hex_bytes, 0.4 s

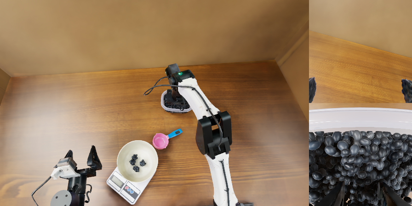R 105 804 428, 5 99 12, 100 -5 -7, 32. L -274 670 156, -10 8 99, 96 -25 12, 88. Camera 865, -1 88 47, 100 1 0

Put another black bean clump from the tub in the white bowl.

8177FC8038018147FBA6D800800800800800800000
